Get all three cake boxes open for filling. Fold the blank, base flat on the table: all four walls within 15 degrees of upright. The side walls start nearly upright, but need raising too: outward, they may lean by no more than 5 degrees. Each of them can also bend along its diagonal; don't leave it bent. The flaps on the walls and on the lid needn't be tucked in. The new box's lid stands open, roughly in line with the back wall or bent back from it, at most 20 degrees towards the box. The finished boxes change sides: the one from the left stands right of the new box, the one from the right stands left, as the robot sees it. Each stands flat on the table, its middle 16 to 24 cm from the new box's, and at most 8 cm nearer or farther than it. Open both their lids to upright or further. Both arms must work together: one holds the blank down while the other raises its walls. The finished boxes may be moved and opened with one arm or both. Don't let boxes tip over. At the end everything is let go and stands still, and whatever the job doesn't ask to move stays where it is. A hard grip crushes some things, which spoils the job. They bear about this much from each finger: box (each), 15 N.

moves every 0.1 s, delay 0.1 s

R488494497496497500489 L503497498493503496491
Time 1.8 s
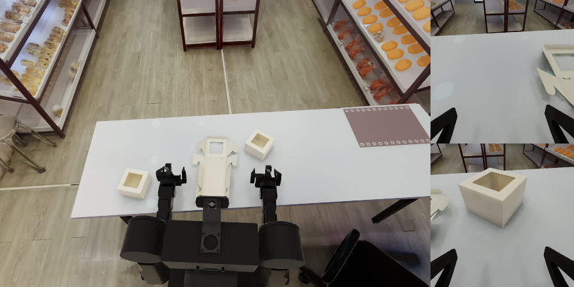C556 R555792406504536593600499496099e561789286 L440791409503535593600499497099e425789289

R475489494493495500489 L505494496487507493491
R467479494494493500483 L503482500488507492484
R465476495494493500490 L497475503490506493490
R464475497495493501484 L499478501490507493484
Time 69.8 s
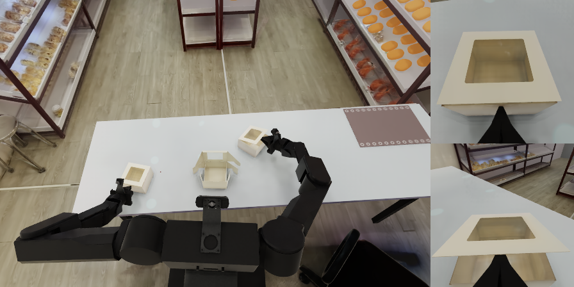C556 R551784451424529559561501579000e595728361 L388795383516556581598501480000e353708303

R477461517500499498500 L502496504
R473468517499498496500 L502495504
R467474520496498493500 L502495503
R465474520497498495500 L502495504502500500500
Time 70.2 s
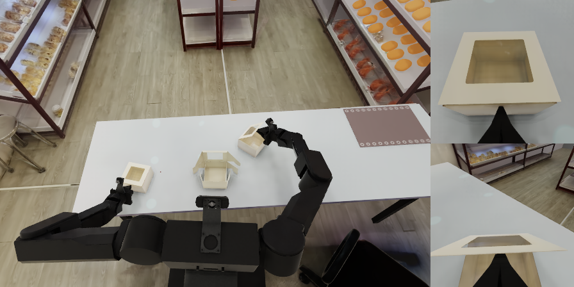C556 R545775457427538557562501579000e593723364 L388794383516556581598501480000e353708303

R464477522497499494500 L503494505504500499500
R471489522494500491500 L503493505506500498500
R476490520496500493500 L503495504505500499500
R475490521498500495500 L501497502504500499500
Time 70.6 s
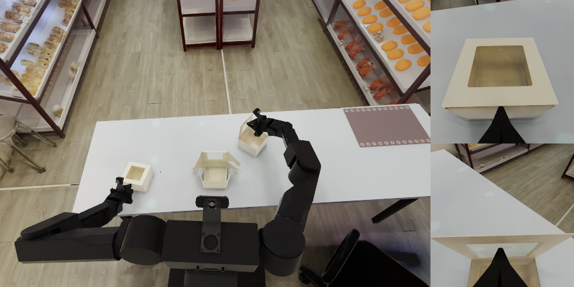C556 R533770464431550552560501580000e582718372 L389792385516552584598500481000e353709303

R479496519498501495500 L502497502506501499500
R489498516499502496500e466492512 L499496504508500499500
R495495508 L498496505509500499500
R508494493498502499514 L495499503507499500500
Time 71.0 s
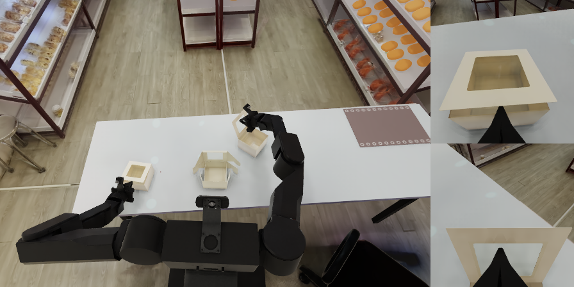C556 R525771469433556549559500581000e571716377 L391789387518542589598500480000e353711303

R514498476496502495511 L494500502505499500500
R513498462497498496509 L495500501505500500500
R508505458496496494512 L496498503506499500500
R499503459495496495512 L496496504507499499500
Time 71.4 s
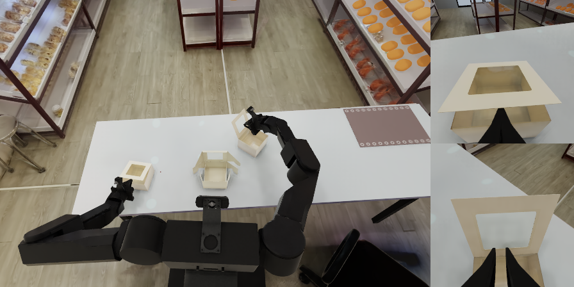C556 R533773461441565549563499577013e585719370 L390787390519532593598500480000e353713302

R498500463496496495508 L498495505507500499500
R501513468495496493509 L497486509504499500500
R507524476493499492508e510510491 L498476514
R504531485493500492511e498512498 L501470521499500501500
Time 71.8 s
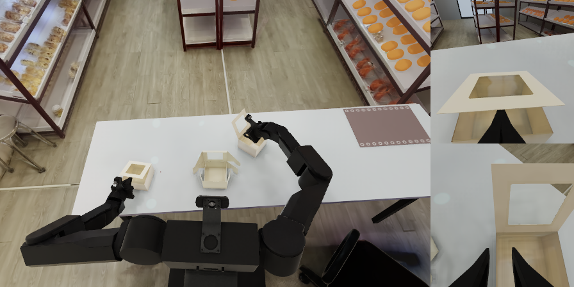C556 R533776449446574541560499580027e594721364 L390784392519526595598499481000e353715301

R501531493495500493507 L506464527497502502500
R500522500496500495500 L502465526498501502500
R496512501498500497500 L503470527496501502500
R495504500 L504477530491500502500
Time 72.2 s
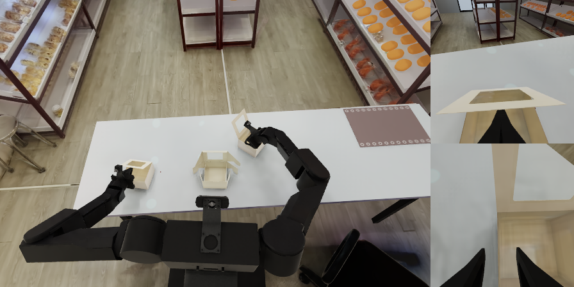C556 R535786446453580537561500579035e593724364 L392776400519533592598499481000e353713303

R496501499 L505475530495500501500
R497502499 L507482532494500501500
R497502499 L506496532489500502500
R497501499 L503492530494499501500
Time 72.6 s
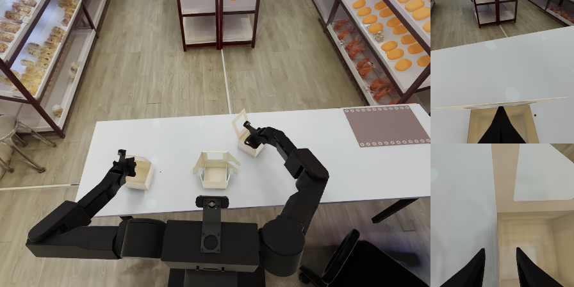C556 R535786446454581537561499579035e592724365 L395769412518547586598500480000e354716307

R496500499 L499501525495499501500
R497500500 L498509524494499502500
R497500500 L498506518497499500500e507518513
R498500500 L497504507
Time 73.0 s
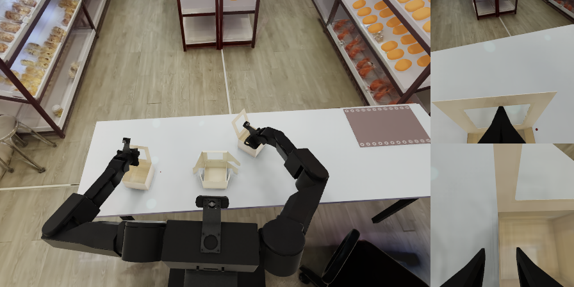C556 R535787446454581536561499579035e592724365 L397768422517553583598500480000e357724313

L500506486496498502514
L506510472492498503511
L519510462490503502509
L519506462490503502512
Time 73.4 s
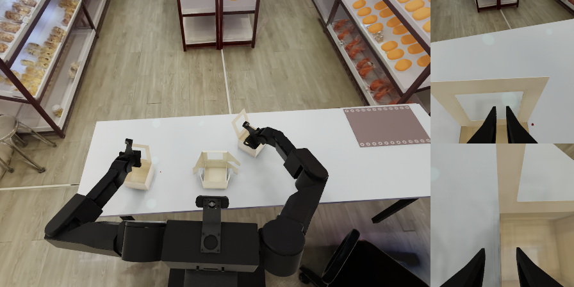C556 R534787446454581536561499579035e592724365 L400771418515559580598499482011e357726313

L515508462489501503512
L518510462490502502508
L516518468490503502509
L509524475489502503508
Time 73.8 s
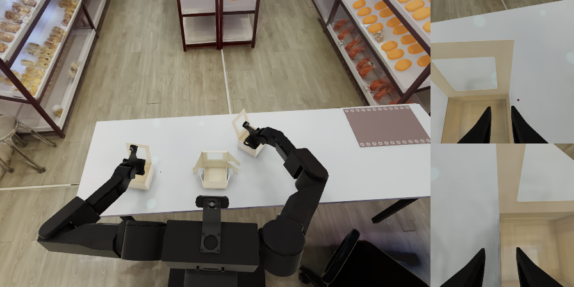C556 R534787446454581536561499579035e592724365 L404772408514566574598499482022e356722311

L504523482490501502505
L503515489495501501500
L502513494496500501507e502508499
L502516495495500501507
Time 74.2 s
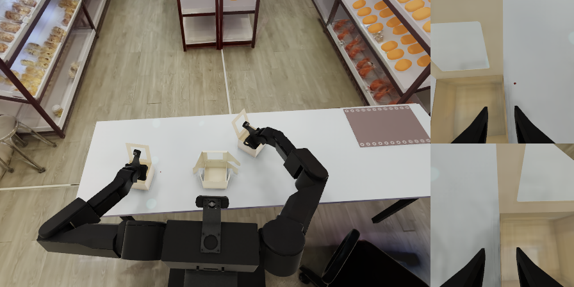C556 R534787446454581536561499579035e592724365 L406779401512575565598500481031e356723311

L503518495495500500500
L496516496496500501500
L494514497496499501500
L496515497496499501500
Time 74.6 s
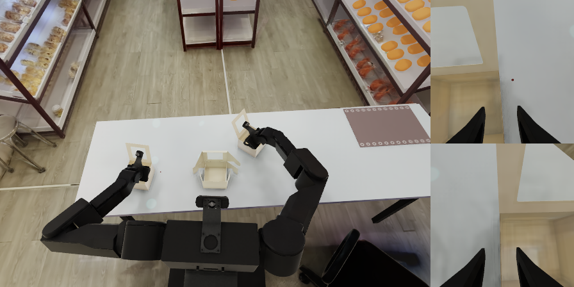C556 R534787446454581536561499579035e592724365 L408782401513577563598500480035e357725311

L498515497496499501500
L498514497496499501500
L497510498
L497506499
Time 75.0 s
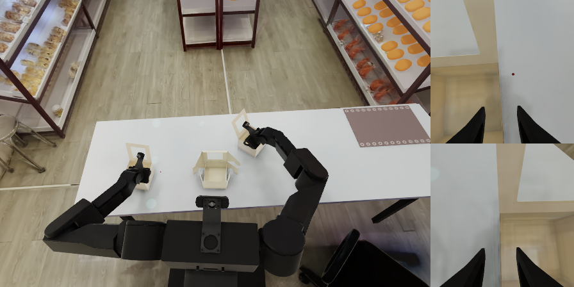C556 R534787446454581536561499579035e592724365 L408786400512580559598499481035e358727312

L496503500
L497503500
L497503500
L497503500
L498502499
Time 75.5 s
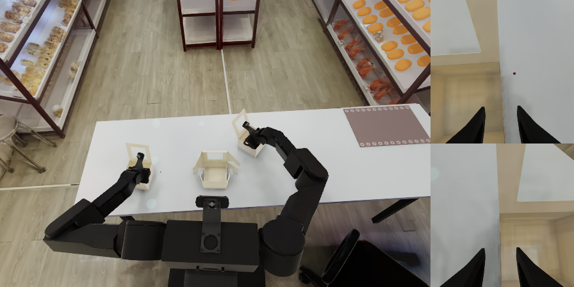C556 R534787446454581536561499579035e592724365 L407787400512580558598499481035e358727312

hold
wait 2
R500508500 L501509504500499500500
R500517499500499500500 L503517508500497500500
R501523499 L505522509500496499500
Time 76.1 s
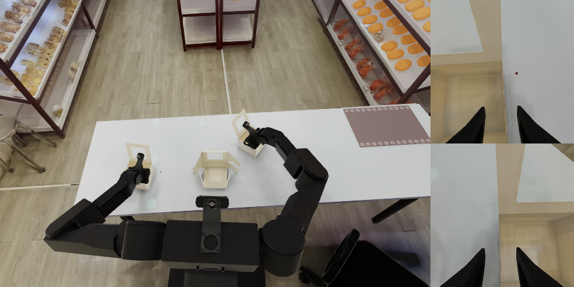C556 R534787446453581537561499579035e592724365 L406788400511580558598501481035e358728312

R499527497 L505520508500496499500
R498523497498499500495 L500516505500497500495
R498519497498499500495 L500514503500499500495
R499512499499501500482 L499508501500500500482
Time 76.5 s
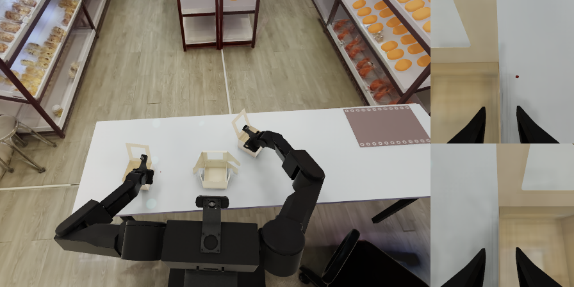C556 R535794446453581536559499580034e589726366 L408796402509581558599500486034e361736315

R498508498499500500485 L499504500500500500485
R497505498499499500493 L500501499500500500493
R498504499
R497503499
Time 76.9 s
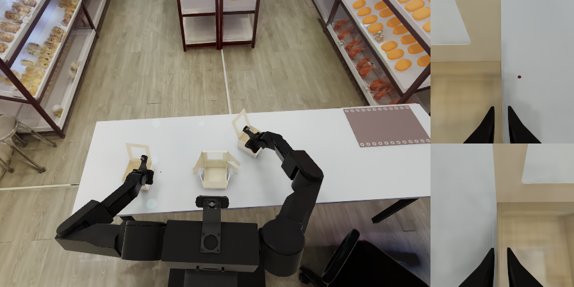C556 R535796446453581535560500580015e588727366 L408798403508581559599500486015e362736315

R496503499
R497503499500500500491 L500501499500500500491
R498503499500500500491 L500501499500500500491
R500502498
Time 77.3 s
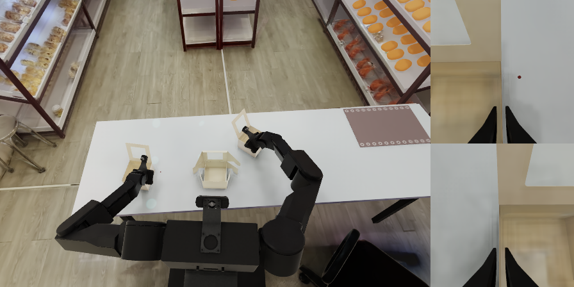C556 R534797446453581535559500580010e588727366 L408798403508581559599500486010e362736315

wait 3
R501502499
R501501499
R501497499 L500495500
R501493499 L500491500
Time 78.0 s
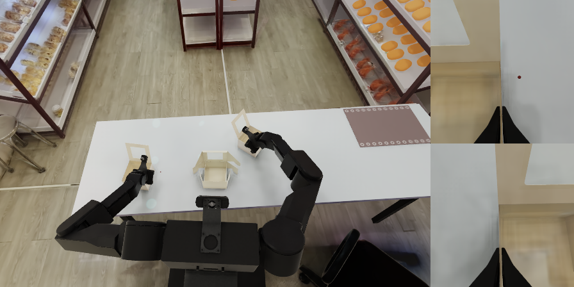C556 R534797446453581535559500580002e588728366 L408798403508580559599500486002e362736315

R500486499 L500485500
R501479501 L501480500
R504469504 L501470502
R507462506 L498463503
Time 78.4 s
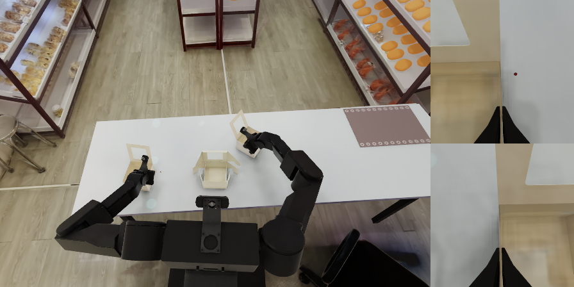C556 R532796444453582532558501581002e588727366 L409797401509582557599500486002e362736315

R506466509503501502500 L496469505
R503474510504501502500 L498481504
R504485507 L499491502
R503488505 L499492501
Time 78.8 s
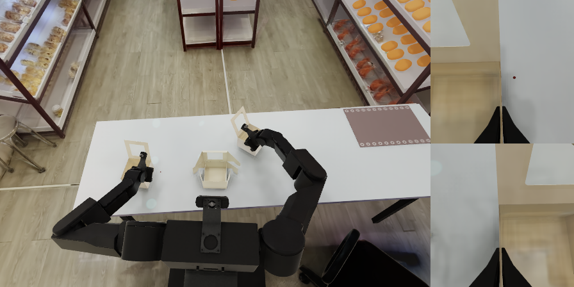C556 R533790444453582533559501581002e591725365 L409790402508581558599500485002e360733315

R505488505 L499492501
R505489506 L499491501
R505489506 L497492502
R503491505 L497494502
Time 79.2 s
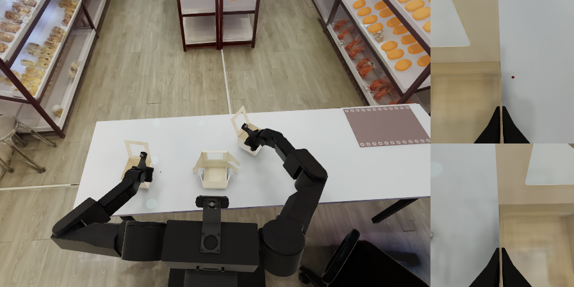C556 R533789445453582534559500581002e591725365 L409789402509581558599500485002e360732315

R502495502 L499497501
hold
hold
hold
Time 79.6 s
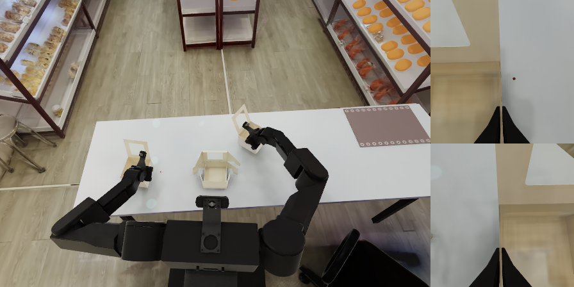C556 R534787445453581535559500580002e592724365 L409788402509581558599500485002e360732315

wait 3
R509498498 L509488502500502500500
R517496495 L518476503500504500500
R524495495 L526466505502507499500
R518497496 L521478503501506500500
R514497495 L520480502501505500500
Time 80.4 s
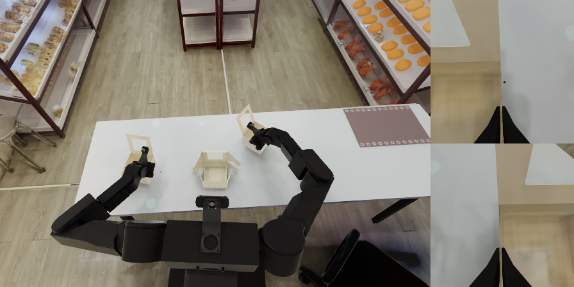C556 R541785444454581536560499580002e596723362 L414779403512581557598499481002e360730318

R513496493 L522477502500505500500
R520495493 L528471504501507499500
R518497496 L524480504502505499500
R517497496 L526483502501505499500
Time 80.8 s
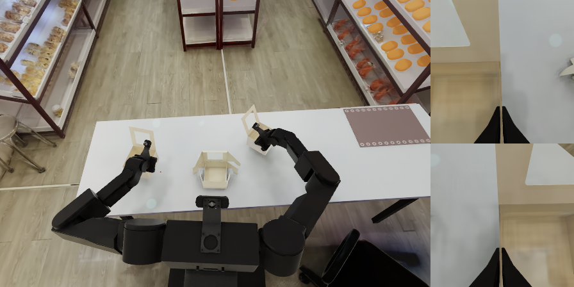C556 R547784441454581535560500580002e601721359 L419767405514581558597501476002e360728321

R514496494 L530482500499507499500
R519495494 L533472505501508499500
R517496496 L526480504501506499500
R517496496 L526482503501506499500
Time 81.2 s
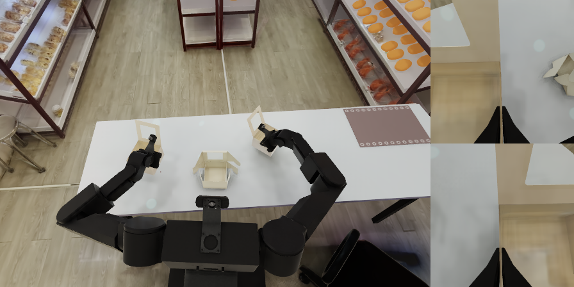C556 R554783439454581535560500580002e605720356 L427758405517581556595500470002e362728327

R515495494 L527481501499506499500
R520494494 L533472505502507499500
R517495497 L526480504502506499500
R516496497e507502492 L528484503501507499500
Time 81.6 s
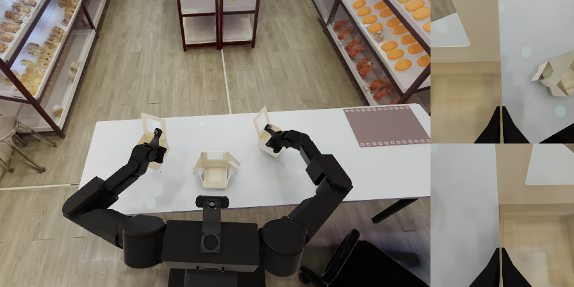C556 R561781437454581535560500580002e608718352 L434748406521581556593500464002e365727334

R515496495e507502492 L530484502499507499500e510488527
R522498494 L538477505500509498500e513483534
R522507491 L527483503501507501500
R520507492 L530489503500507500500
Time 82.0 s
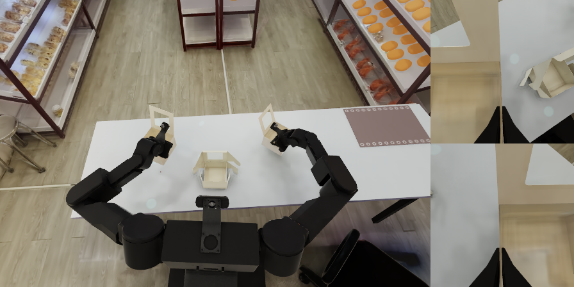C556 R567776436452580537560499580002e612717349 L443739407525580555590500457002e368723342

R518506491 L537493502498508500500
R524504491 L544485506500509499500e520483536
R523504494 L532490506501507499500e513478526
R522504495 L527495506500506501500
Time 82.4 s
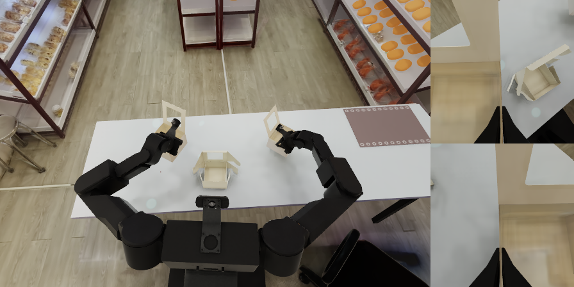C556 R573775433452580536559499581002e614716346 L455734407531580551586500448002e374720352

R520503494 L533500506498507501500
R525502493 L545500507498509500500
R523502495 L534497507500506500500e519482525
R523500496 L531501505499506501500e518479522
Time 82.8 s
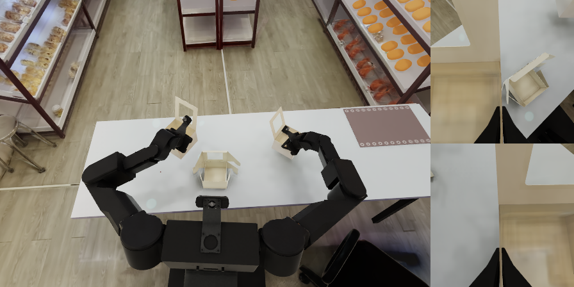C556 R579775430452580535559500581002e617714344 L467731407537580548580499441002e381716360

R521498495 L532501505500506502500
R526497496 L541502506499507500500
R523498498 L536504503499507501500e524489522
R515501500 L533502502499505501500e523484520
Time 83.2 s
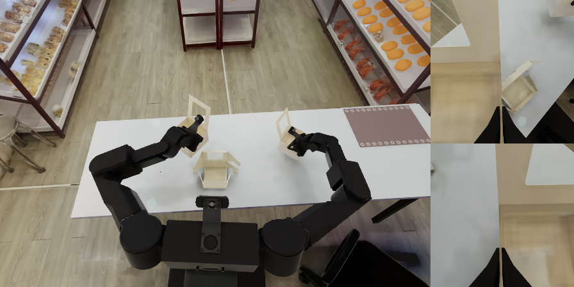C556 R586774427452580535559500581002e618713341 L479730408540580545575499434002e388710367

R504502500 L533501500499504502500
R502502501 L544503498499506500500
R501502501 L536505497499506500500
R502502501 L531504496500503501500e526488516
